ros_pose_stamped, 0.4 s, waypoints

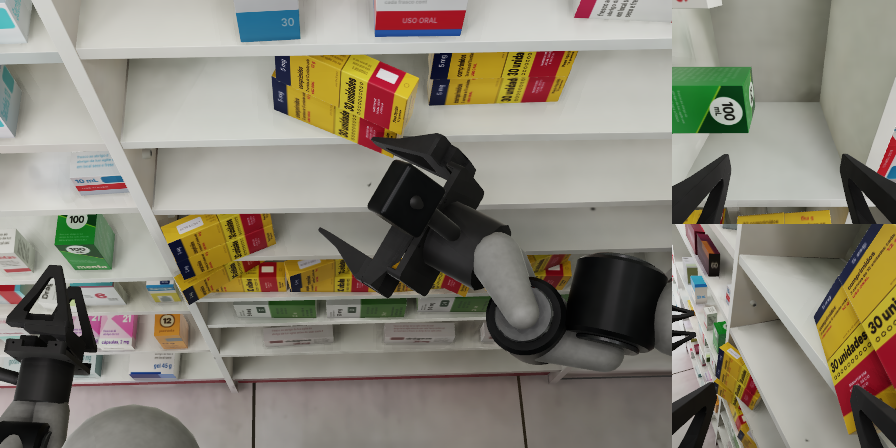R 329 41 160, 60 74 -31, 80 -53 29, 87. L 341 369 -89, 100 -9 1, -1 1 100, 70. Camera 16 70 810, 40 -1 -92, -3 -100 0
right_pose: {position: {x: 0.3286, y: 0.0405, z: 0.1605}, orientation: {x: -0.668, y: -0.455, z: -0.565, w: 0.166}}
right_gripper: {position: 0.0874}
left_pose: {position: {x: 0.3405, y: 0.3689, z: -0.0894}, orientation: {x: 0.519, y: 0.476, z: 0.478, w: 0.525}}
left_gripper: {position: 0.0697}

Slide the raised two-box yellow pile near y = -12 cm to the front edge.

right_pose: {position: {x: 0.3473, y: 0.0280, z: 0.1579}, orientation: {x: -0.666, y: -0.457, z: -0.565, w: 0.168}}
right_gripper: {position: 0.0881}
left_gripper: {position: 0.0691}
